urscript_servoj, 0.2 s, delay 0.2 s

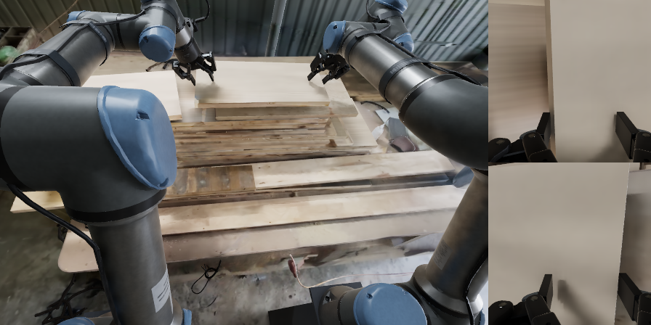R joints -90 -120 -71 -69 110 -1, 740 -353 329, 17 33 -93, 6 -94 -33, 62. L joints -91 -121 -71 -68 71 -2, 738 67 323, 16 -33 -93, -6 -94 33, 62. Camera 25 43 849, 55 -13 -82, -10 -99 9
servoj([-1.5767, -2.0967, -1.2326, -1.2038, 1.9124, -0.0216]) # right
rq_move(74) # right
servoj([-1.5957, -2.1060, -1.2313, -1.1904, 1.2381, -0.0418]) # left
rq_move(73) # left

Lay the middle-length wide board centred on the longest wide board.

servoj([-1.6130, -2.1199, -1.2029, -1.2274, 1.9304, -0.0737]) # right
rq_move(76) # right
servoj([-1.6421, -2.1207, -1.2217, -1.1600, 1.2382, -0.0921]) # left
rq_move(76) # left
